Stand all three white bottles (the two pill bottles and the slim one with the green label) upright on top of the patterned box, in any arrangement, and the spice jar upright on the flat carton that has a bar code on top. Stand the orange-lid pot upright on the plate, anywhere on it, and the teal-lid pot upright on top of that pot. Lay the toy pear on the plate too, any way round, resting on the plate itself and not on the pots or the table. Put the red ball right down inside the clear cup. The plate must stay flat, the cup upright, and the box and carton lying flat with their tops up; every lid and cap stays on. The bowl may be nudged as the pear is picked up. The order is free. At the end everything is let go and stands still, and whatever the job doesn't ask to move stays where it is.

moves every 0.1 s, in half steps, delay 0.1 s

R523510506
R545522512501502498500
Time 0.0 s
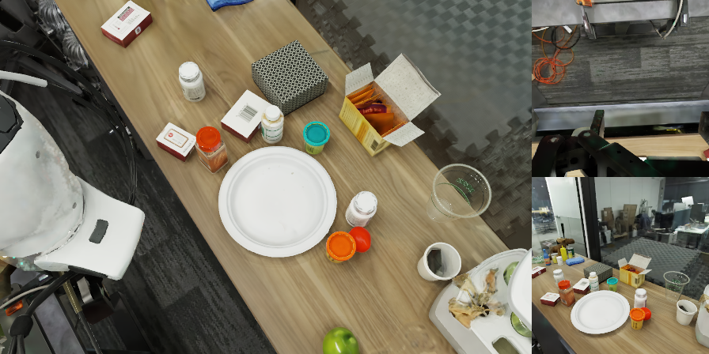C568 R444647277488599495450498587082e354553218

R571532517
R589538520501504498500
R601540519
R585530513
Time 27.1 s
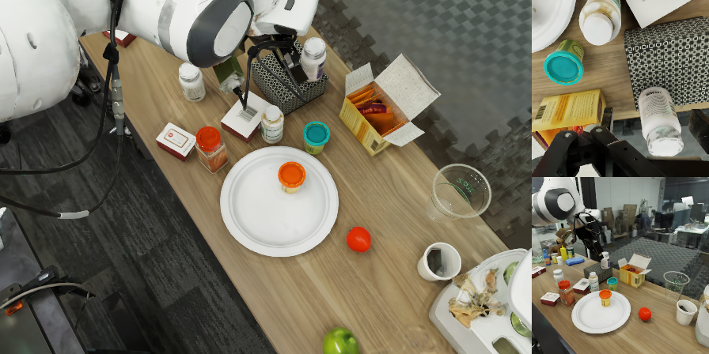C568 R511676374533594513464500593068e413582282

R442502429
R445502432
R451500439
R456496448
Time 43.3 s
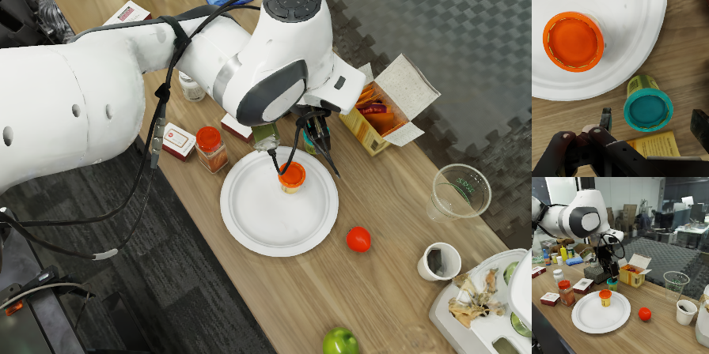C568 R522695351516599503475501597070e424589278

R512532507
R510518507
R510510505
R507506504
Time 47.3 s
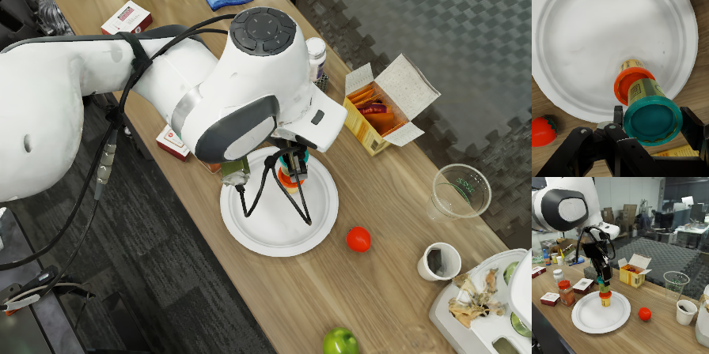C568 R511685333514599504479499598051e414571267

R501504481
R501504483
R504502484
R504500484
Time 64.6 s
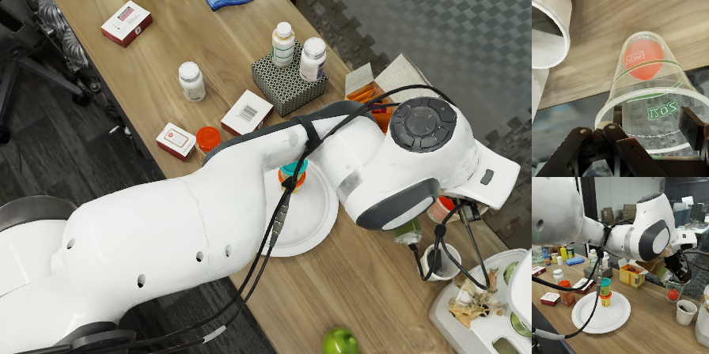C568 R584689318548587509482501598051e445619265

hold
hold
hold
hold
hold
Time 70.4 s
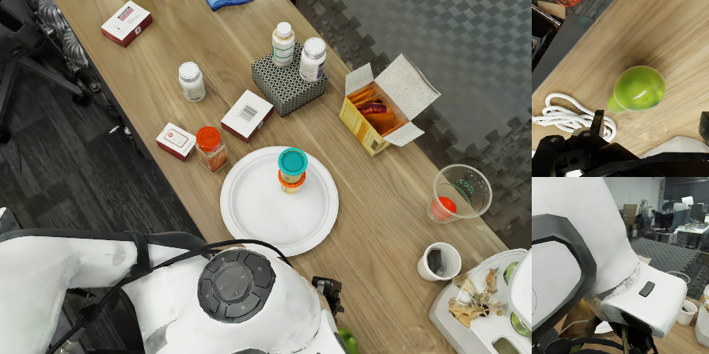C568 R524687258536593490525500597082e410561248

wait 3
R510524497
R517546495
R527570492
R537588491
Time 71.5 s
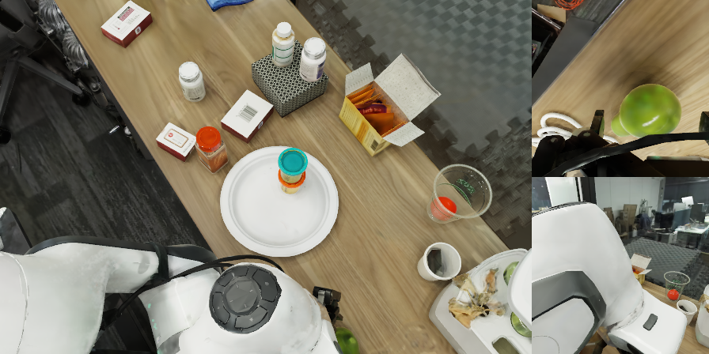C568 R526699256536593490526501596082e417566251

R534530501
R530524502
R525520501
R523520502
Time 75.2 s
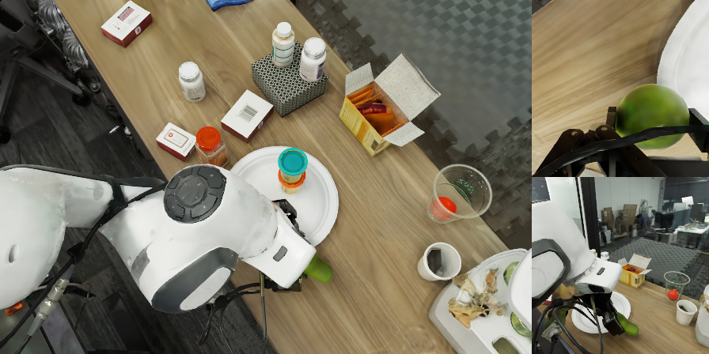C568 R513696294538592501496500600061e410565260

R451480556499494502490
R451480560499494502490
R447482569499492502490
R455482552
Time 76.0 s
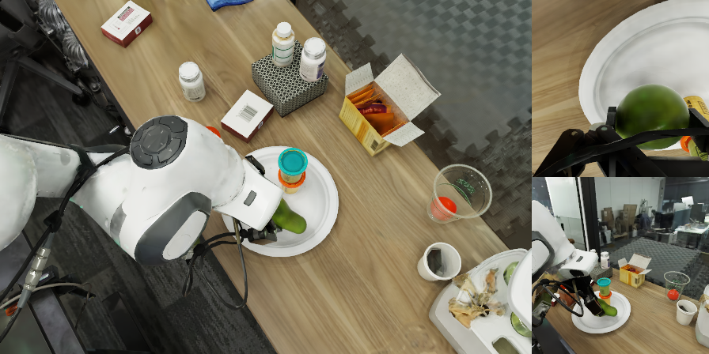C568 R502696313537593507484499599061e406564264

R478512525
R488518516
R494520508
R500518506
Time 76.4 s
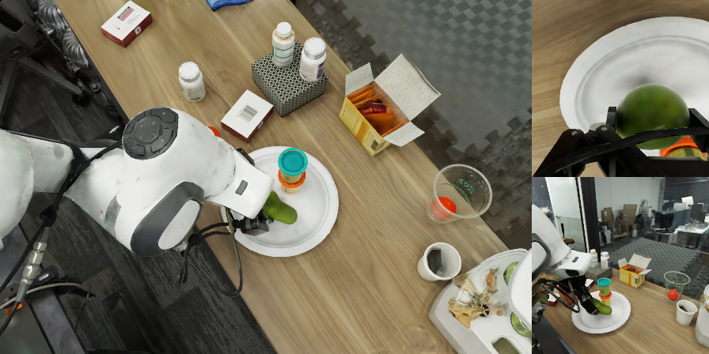C568 R499699317536593507480500598061e405565265

R500516506
R502514508
R502512508
R502508508
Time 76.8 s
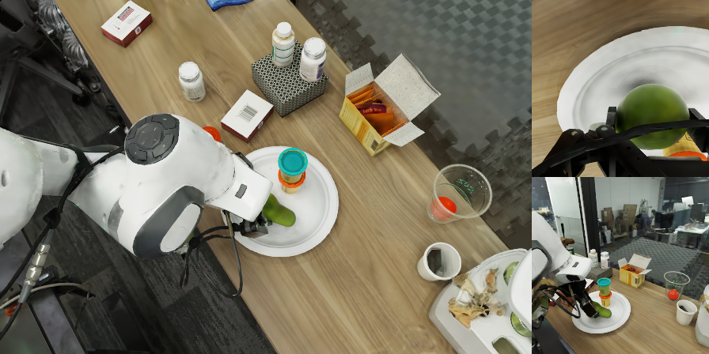C568 R498702317536593507479501598061e406567267

R504506507
R505502509
R504500507
R504500507
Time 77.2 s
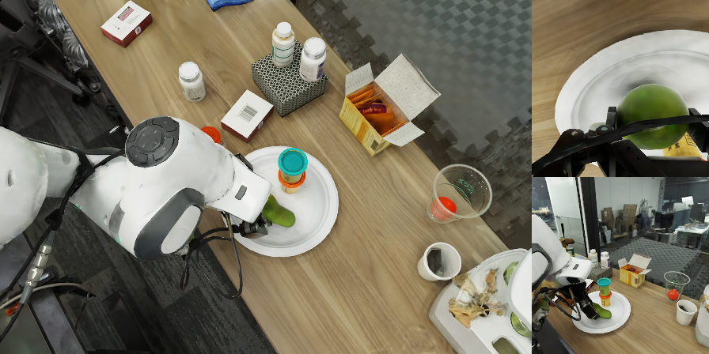C568 R498703317536593507479500598061e407567268

R504500507
R504500507
R504500507
R504500507
R504500505
hold
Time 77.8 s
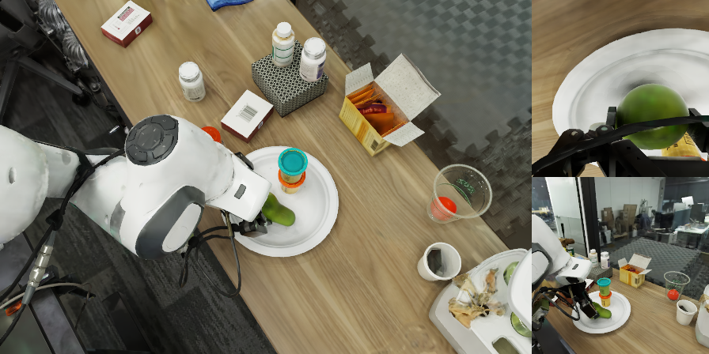C568 R498703318536593507481500598061e407567268

hold
hold
hold
hold
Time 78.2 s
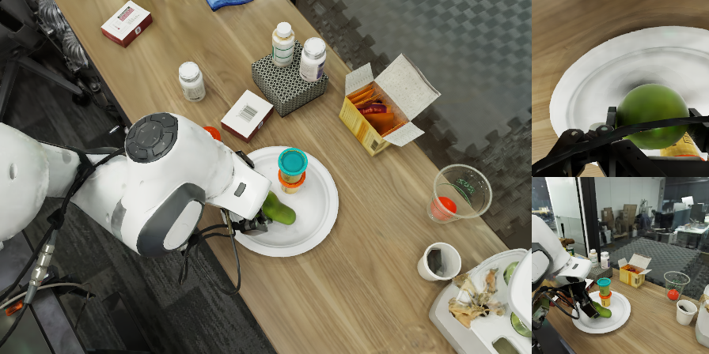C568 R499703318537593507481500598061e407568268

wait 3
R499500498498500501521
R499500498498500501521
R499500498498500501521
R499498498498500501514
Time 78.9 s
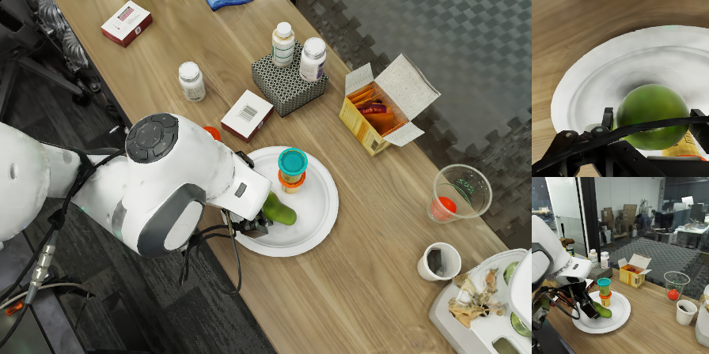C568 R499704318537593507481500598072e407568269

R498496501500500500506
R499496502
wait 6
R491478496
R484458496
R471420494
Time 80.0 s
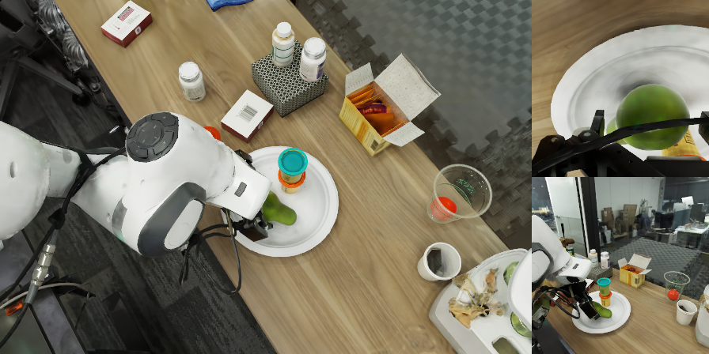C568 R499703318537593506481501598082e406567268

R460390491
R454372490498488509492
R453366488498478513492
R445390510497466518490
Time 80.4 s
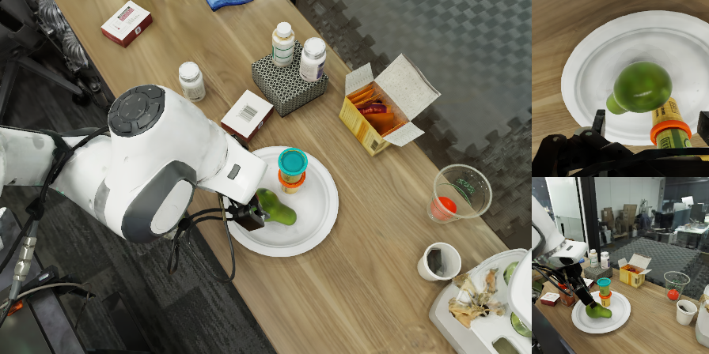C568 R497689319537593505480502598077e400561262

R436420531497460520500
R440454536496466516500
R440482551496466516500
R440498561496466516500
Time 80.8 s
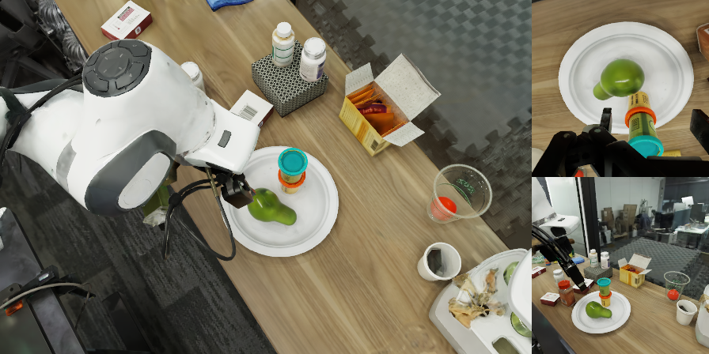C568 R488676324527596508464503593070e394556253

R447502563496466516500
R454504563498470513500
R463504559499474511500
R469508552498478509500
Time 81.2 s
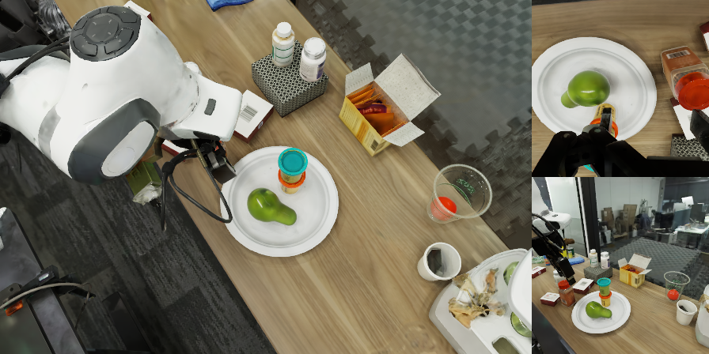C568 R480675331521597508453502588070e393556253

R475510545500482506500
R481510541500484506500
R488510531500486506500
R491508527502488506500
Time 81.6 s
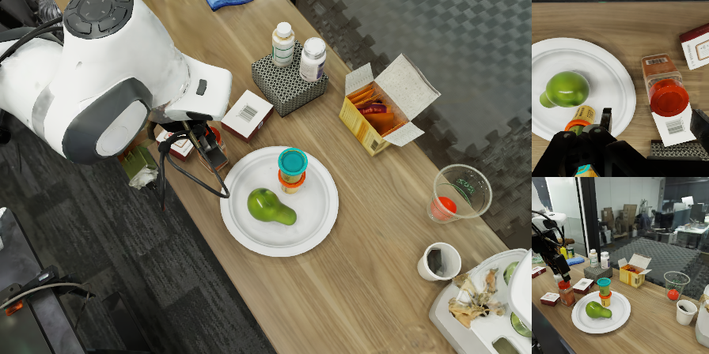C568 R475675337518598508447503585070e393556255

R493508525502490506500
R491508526502490506500
R489508526502490506500
R489508526501490504500
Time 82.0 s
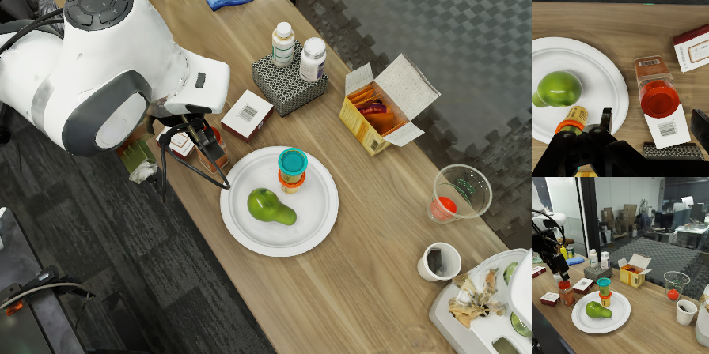C568 R474675339516598508445502584070e393556256

R489508526501490504500
R492508523501490504500
R495506520501492504500
R498506515501492504500
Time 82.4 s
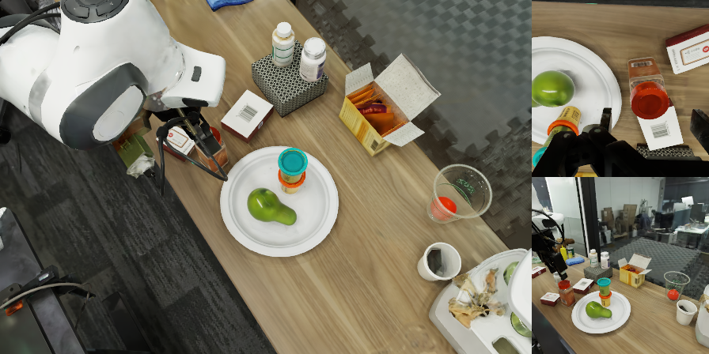C568 R472675341516598508444502583070e393557257

R499506513503494503500
R501508512503494503500
R499508513503494503500
R501508512503494503500
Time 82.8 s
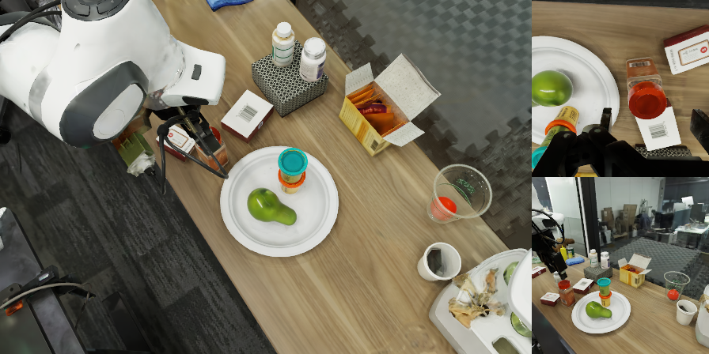C568 R472675341515599508443502582070e393557257

R502506508
R504502505
R504500501
R504498499
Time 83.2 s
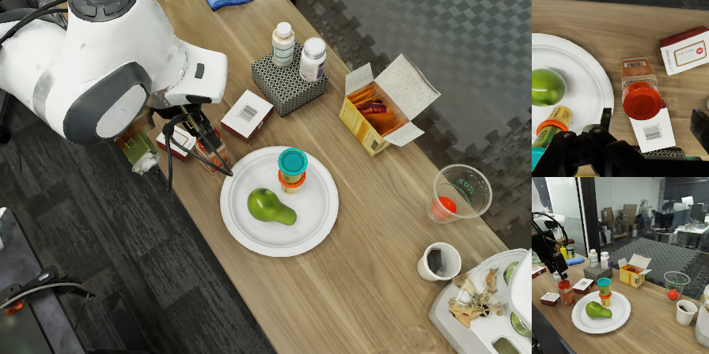C568 R472676343513599509441500581070e394557258

hold
hold
hold
hold
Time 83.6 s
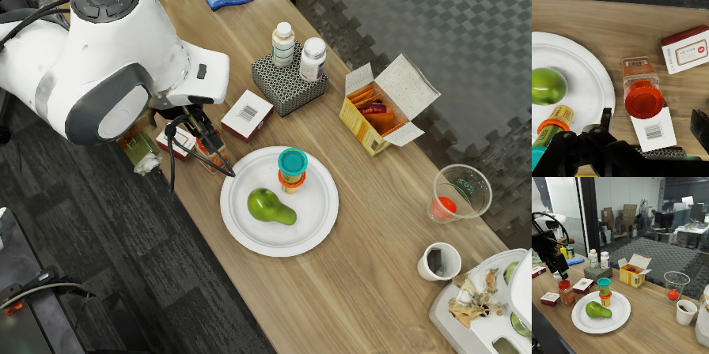C568 R472676342513599509441500581070e394558258

hold
R502518501
R505536503
R507550502
R507558502
R507552502
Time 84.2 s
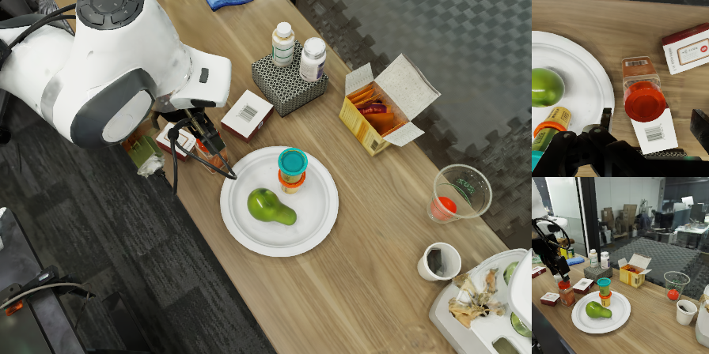C568 R473681343514599510441500581070e396559260

R505542503
R503530503
R503520503
R503514503
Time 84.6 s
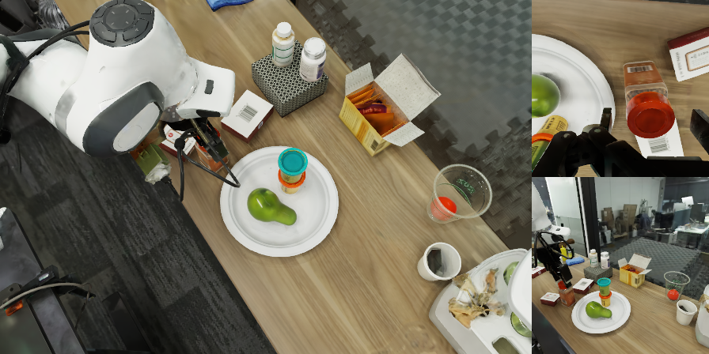C568 R474686343514599510441500581070e397561263

R502510501
R502508501
R502508501
R502506501
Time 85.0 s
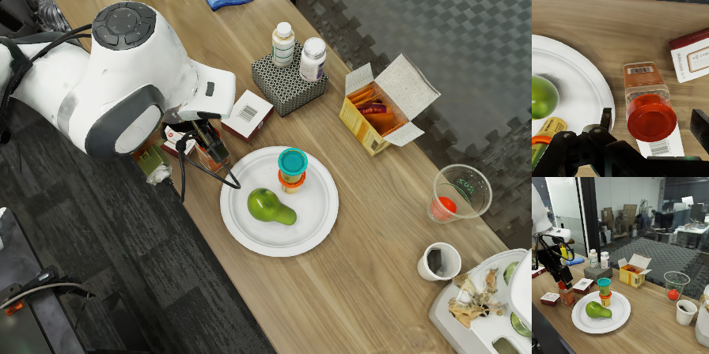C568 R474688343514599510441500581070e398561264

R502506501
R502504501
R502504501
R501504502499500498460
R501502502499500498460
R501502502499500498460
R500500500500500500460
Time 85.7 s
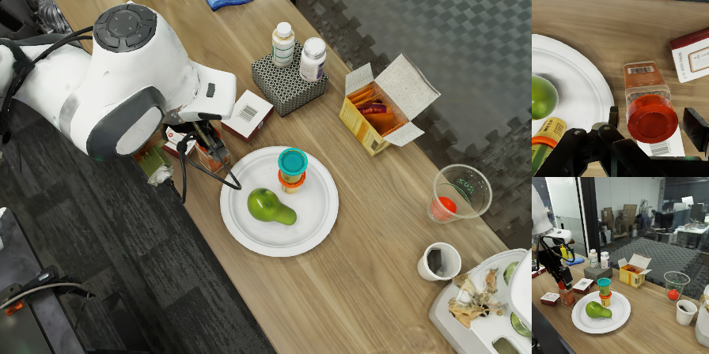C568 R474688344514599510441500581049e398561264

R500500500500500500460
R500500500498500501460
R500500500498500501460
R500500500498500501460
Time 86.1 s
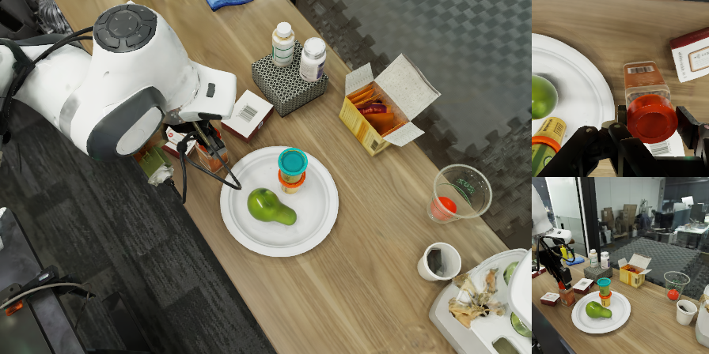C568 R474688344514599510441500581044e398561264

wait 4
R501478502
R504458505
R516440527500488500490
R527428542499476498490
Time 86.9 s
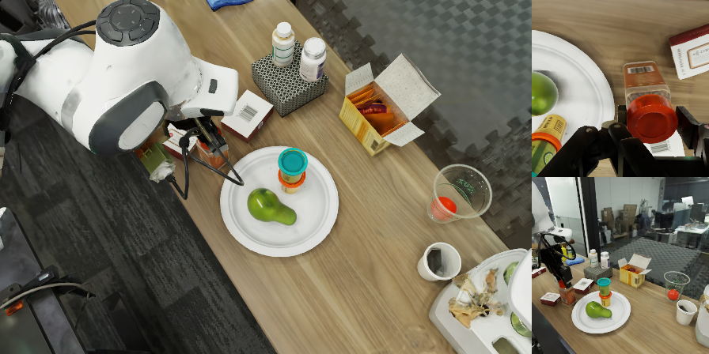C568 R475686345513599509441500581044e399562264

R537432558502464499490
R546442566502460499490
R544464558502466501490
R549476563501466502490
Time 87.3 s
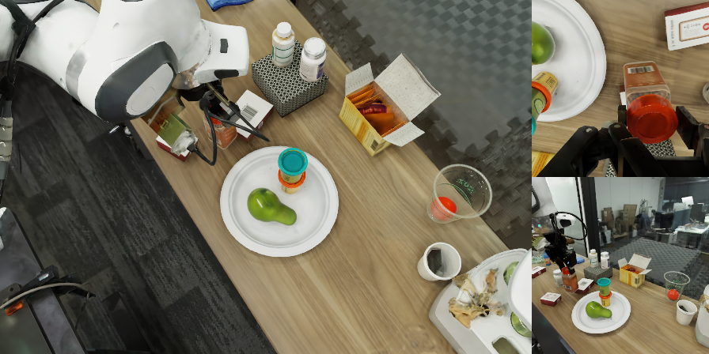C568 R479676353513598511428502570044e400562265

R548482567501466504490
R545484564501468504490
R540498561503472503490
R536510552503476503490
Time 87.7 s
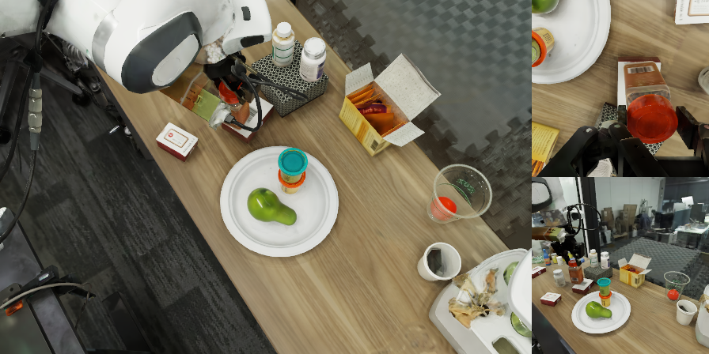C568 R486674361511599512418502557044e404567269

R529516542503480503490
R519522530503488503490
R512522519503494503490
R506518513
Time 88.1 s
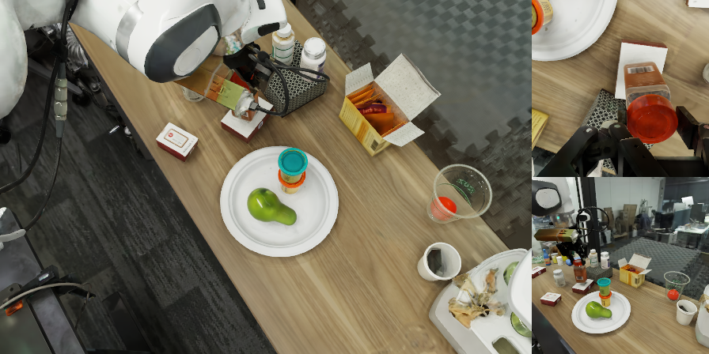C568 R489677366510599513413502549044e408571273

R505512509
R505508509
R505508509505498503490
R505506509506498500490
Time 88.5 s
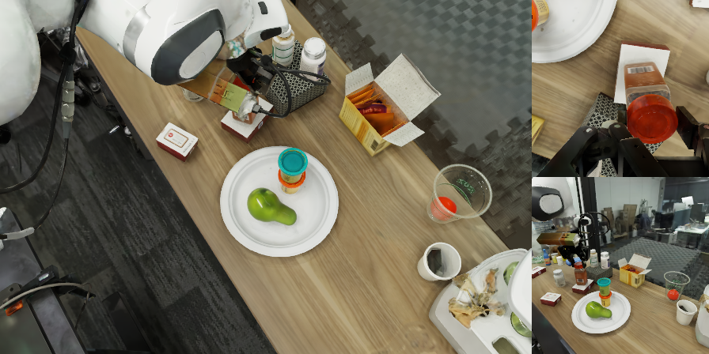C568 R489680366509599512413502549044e410573274

R505504509506498500490
R505502509506500500490
R505500509506500500490
R505500509506500500490
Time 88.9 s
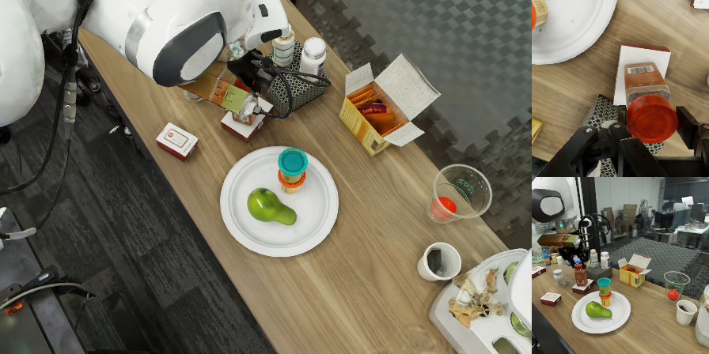C568 R489682366509599512413502549044e410574275

R505500509506500500490
R505500509506500500490
R504500507506500500490
R504500505
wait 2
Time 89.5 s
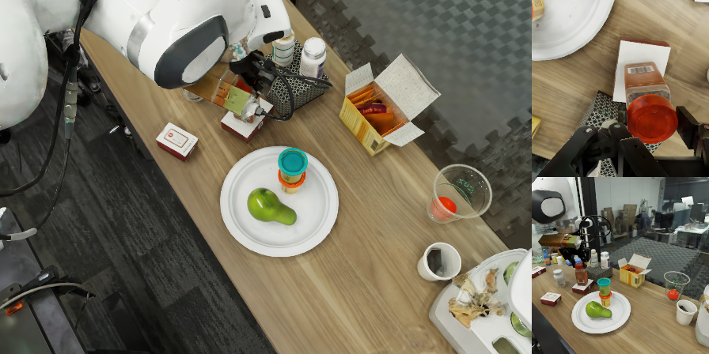C568 R490682367508599514413500549044e411574275

hold
hold
hold
R499500498500500500522
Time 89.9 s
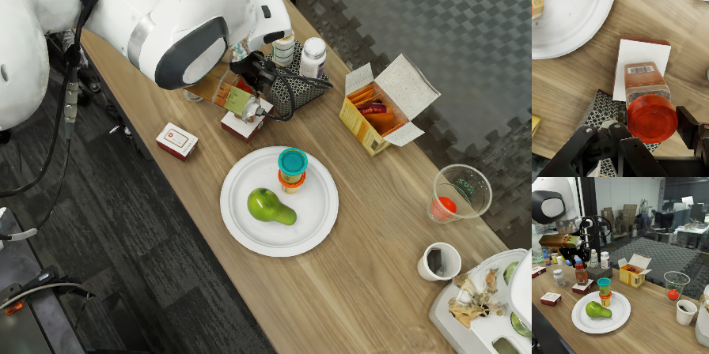C568 R490682367509599515413500549044e411574275

R499500498500500500522
R499500498500500500522
R498500499500500500515
R497500497500500500507
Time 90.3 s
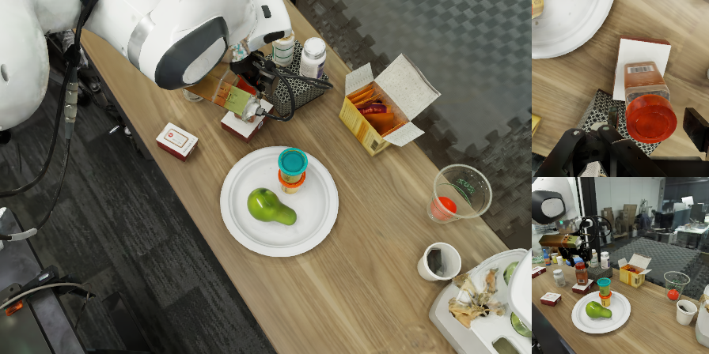C568 R490682368509598515413500549063e411574275

R497500497
R499500496
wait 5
R496476495
R496456493
R493428491502492499500
R488408487502484499500
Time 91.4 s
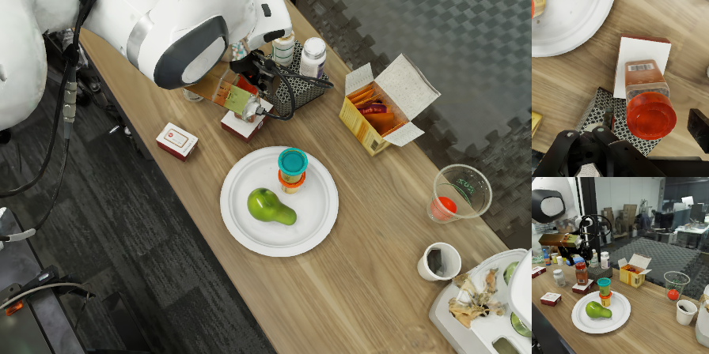C568 R491678368510598516412501548066e410573273

R462426496504472501500
R436450508507464502500
R414488518507460502500
R405512525506460500500
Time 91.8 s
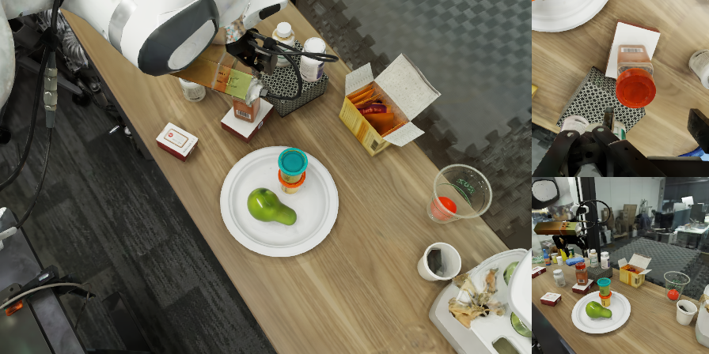C568 R485669370507597522406499533066e407569270

R421520523506466498500
R424524524508468498500
R431520522508468498500
R435516519508470498500
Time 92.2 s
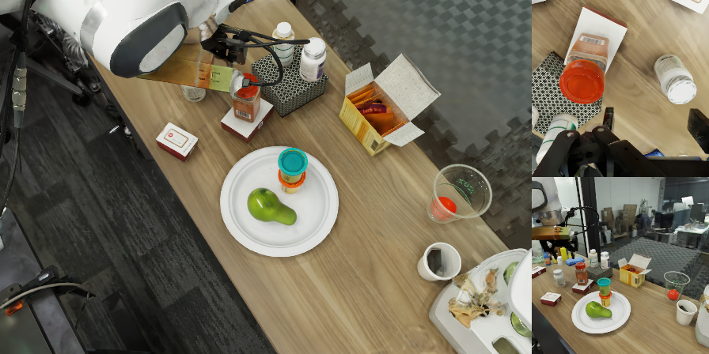C568 R474673375503596526402499517066e406567269

R446518513508474498500
R459520510508476498500
R470520504506480498500
R478516502504484499500
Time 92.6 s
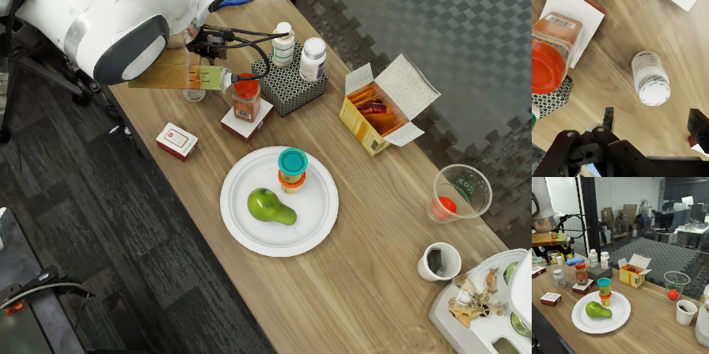C568 R465677379500595531400499503066e405567269

R484514502504486499500
R489508505504490499500
R493512504504492499500
R497514505502492499500
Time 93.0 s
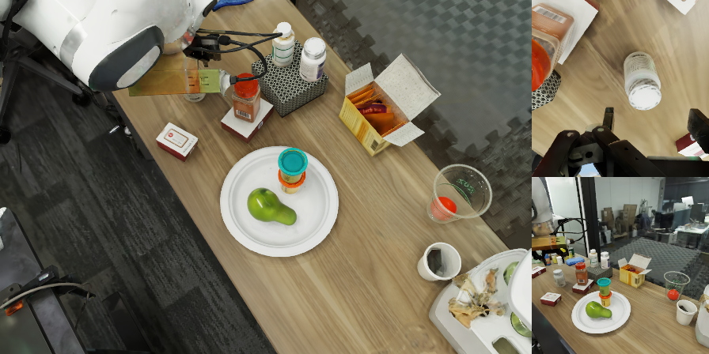C568 R463679379498595532400500496066e406567269

R499518504502492499500
R500518506502492499500
R500516506502494499500
R500514506
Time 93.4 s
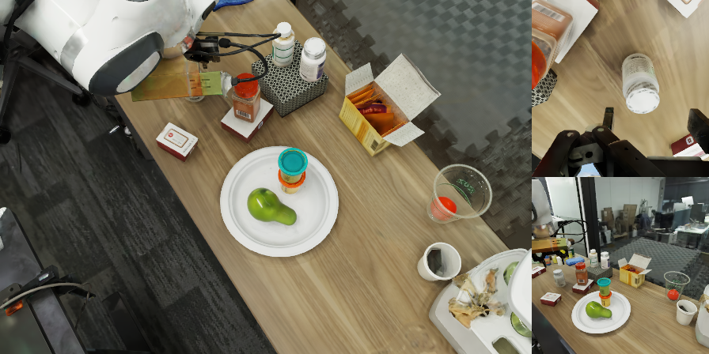C568 R462681379498594533400500492066e406567269

R502510506
R502506506
R502504506
R502504506
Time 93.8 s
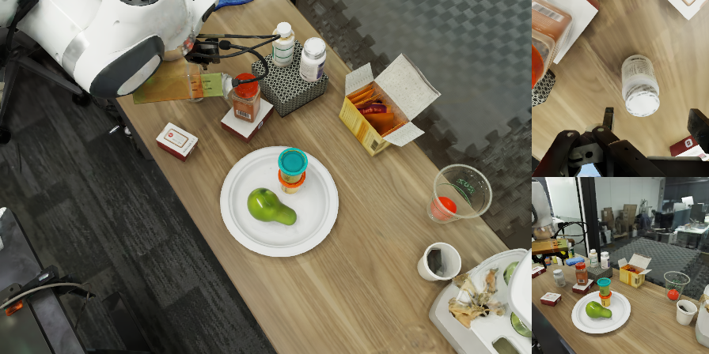C568 R462682379498594533400501491066e407568269

R502504506
R502504506
R502502506
R504500505
R504500505
R504498505
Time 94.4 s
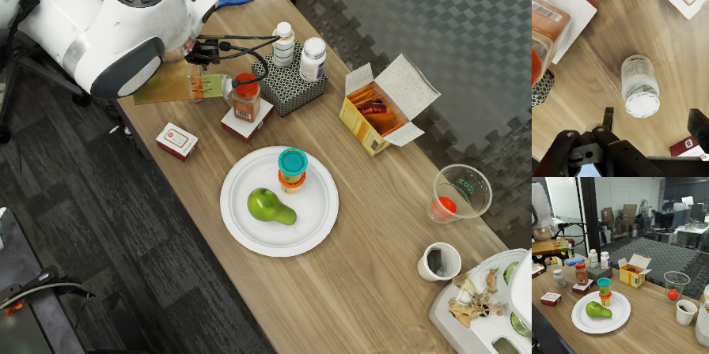C568 R462682379497594533400500491066e407568269

R504498505
R501498504
hold
hold
hold
